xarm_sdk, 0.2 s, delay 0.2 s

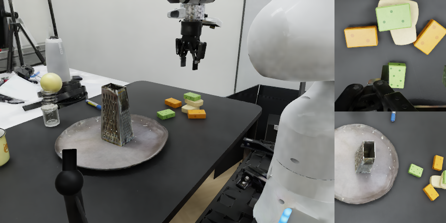R 478 -416 188, 0 2 -100, -95 30 0, 63. Camera -17 438 427, 52 -75 -40, -82 -57 1
arm.set_servo_cartesian([478.1, -416.0, 188.1, 179.8, 1.0, -107.3])
arm.set_gripper_position(607)

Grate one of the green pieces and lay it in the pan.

arm.set_servo_cartesian([512.5, -347.6, 89.0, 180.0, 0.0, -110.9])
arm.set_gripper_position(614)
